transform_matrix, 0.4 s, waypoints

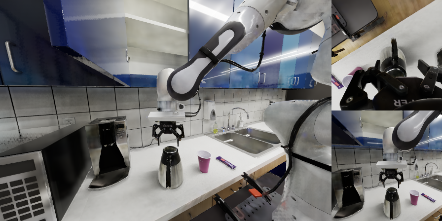R 341 277 269, 0 0 -100, 50 87 0, 88. Camera -48 442 497, 92 -37 -13, -38 -93 -4
matrix: -0.867 0.498 0.002 0.341 0.498 0.867 0.000 0.277 -0.002 0.001 -1.000 0.269; gripper: 0.088

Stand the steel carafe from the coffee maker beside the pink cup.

done
